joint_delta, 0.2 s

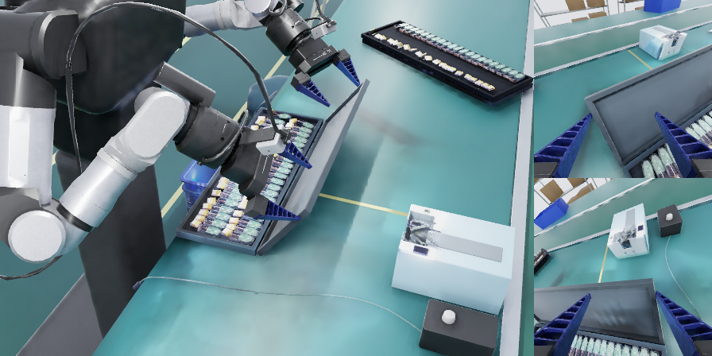R joints -15 -31 31 -146 -5 80 -32, 385 -71 144, 79 31 -54, 11 -92 -37, 103. L joints 22 26 30 -127 78 55 136, 354 325 119, 82 -37 -43, -43 -90 -6, 103. Camera 619 -866 819, -28 74 -62, 94 35 0

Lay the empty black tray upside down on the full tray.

R497503499497491502501500 L499502498494507505497500
